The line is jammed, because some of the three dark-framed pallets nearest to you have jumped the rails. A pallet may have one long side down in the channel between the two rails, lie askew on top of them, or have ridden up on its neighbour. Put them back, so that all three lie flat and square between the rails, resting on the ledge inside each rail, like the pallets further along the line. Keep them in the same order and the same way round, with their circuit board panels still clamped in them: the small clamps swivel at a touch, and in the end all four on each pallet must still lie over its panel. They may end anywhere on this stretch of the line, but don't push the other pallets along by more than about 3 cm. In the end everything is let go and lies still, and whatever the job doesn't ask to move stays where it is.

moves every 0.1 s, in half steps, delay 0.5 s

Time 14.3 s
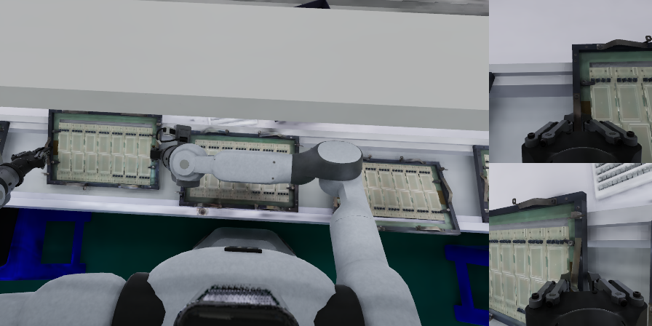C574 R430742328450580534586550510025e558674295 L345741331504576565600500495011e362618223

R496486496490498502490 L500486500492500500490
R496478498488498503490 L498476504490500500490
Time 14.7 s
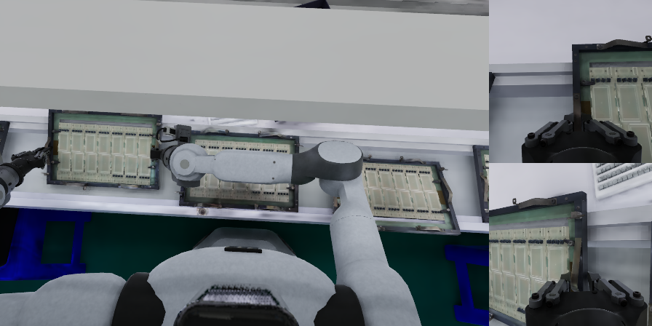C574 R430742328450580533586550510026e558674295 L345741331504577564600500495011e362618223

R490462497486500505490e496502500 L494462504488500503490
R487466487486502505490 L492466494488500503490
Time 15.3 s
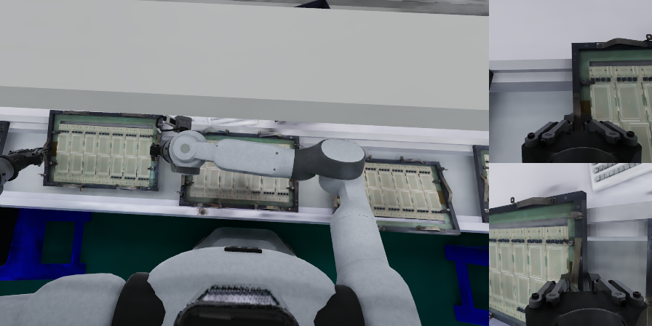C574 R431739326451584520587550502025e559674296 L346737329503586551600499494011e362617221

R490486493 L494492498e502486502
R490486497 L494492500e502488502
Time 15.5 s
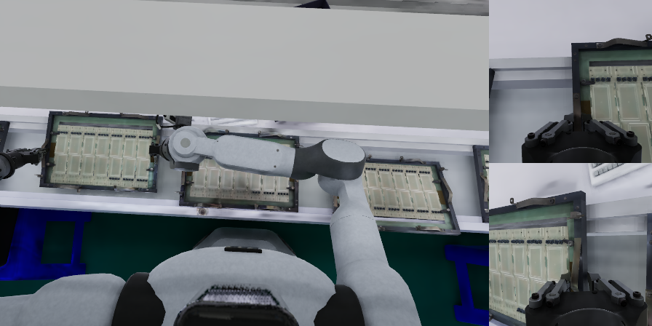C574 R431737324451585517586550500025e558674296 L346735327503588548600499494011e363616220

R490486499 L494492504
R490486499 L494492504
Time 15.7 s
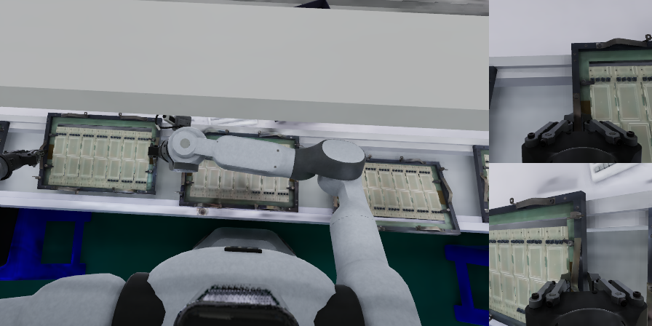C574 R431737322450585517586551499025e558674295 L345735325503588547600500494011e363615219

R490488499 L494492504
R492488498 L494494504
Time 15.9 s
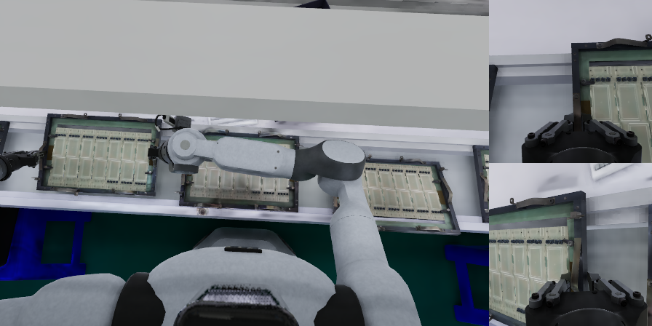C574 R431737321450585517586551499025e559674295 L345735325503588547600499494011e363614219

R492490498 L494496504
R494492498 L496496504
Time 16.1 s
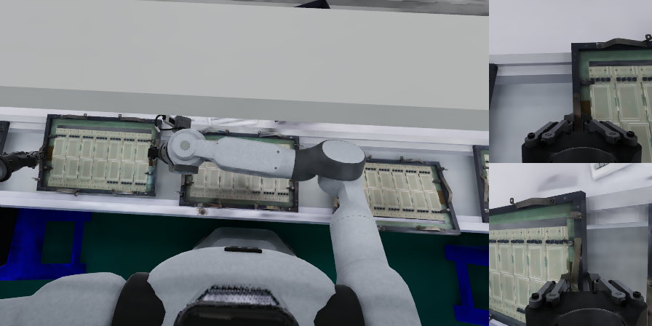C574 R431737321450585516586551499025e559674295 L345735324503588547600499494011e363614219

R496494500 L498496502
R496496500
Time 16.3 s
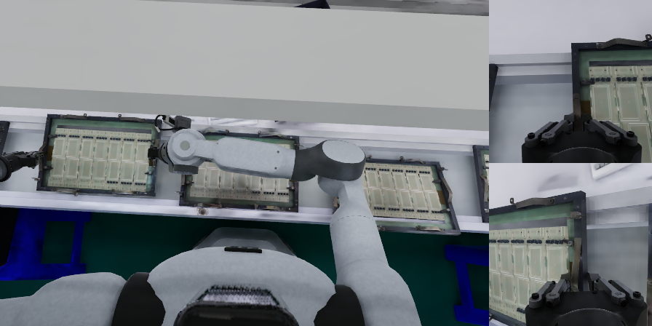C574 R431737321450585517586551500025e559674295 L345734325503588547600500494011e363614219

hold
hold
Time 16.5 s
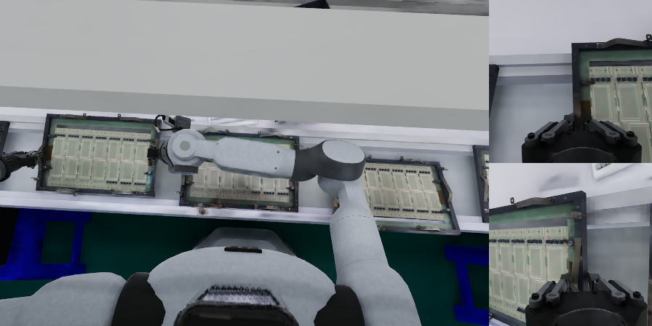C574 R430736321450585517586551500025e559674295 L345734325503588547600500494011e363614219

hold
R500498496498500500490 L500500498
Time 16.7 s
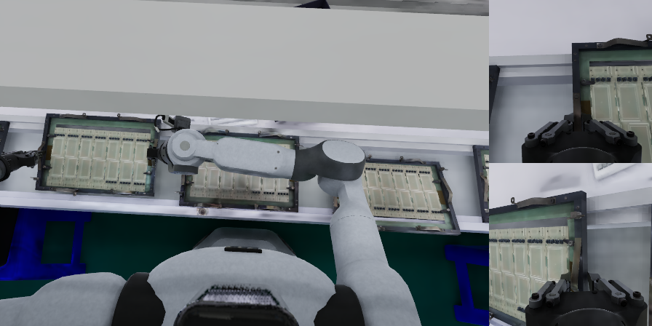C574 R430736321449585517586551500025e559674295 L344734325503588548600500494011e363614219

R500498492496500500490 L500502494496500498490
R499502486 L501504486
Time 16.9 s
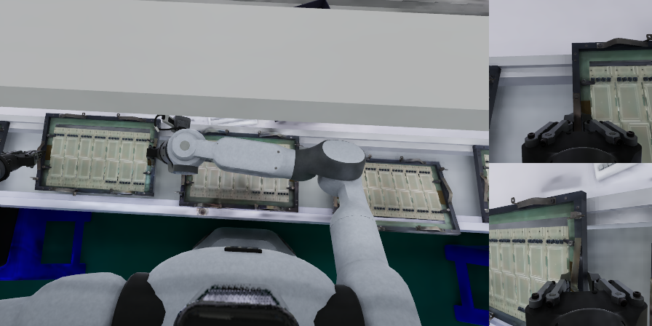C574 R430735321449584517586552500025e559674295 L344734325502588548600500494011e363614219

R499506482496500498490 L501506482
R501512476 L503512478
R503516476 L503514478
R503516478 L505512480
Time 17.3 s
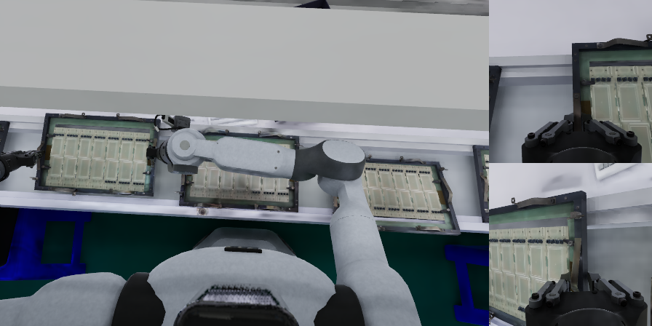C574 R430735321449584516585552499026e559674295 L344733324503588547600500494011e363613219

R503514480 L505510482
R503512486 L505508486
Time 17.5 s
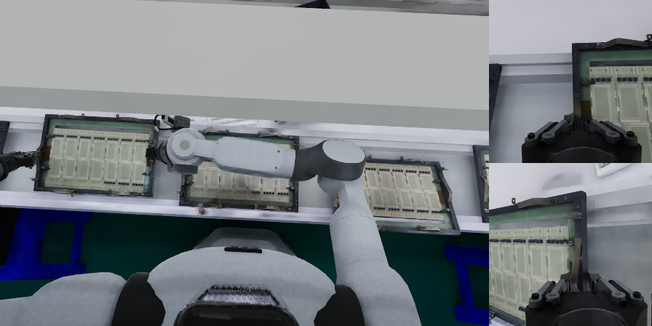C574 R429735320449585515585552499026e558675295 L344734323503588547600500495011e363613218

R505510488 L505506490496500498490
R506512492496500498490 L506508494494500498490
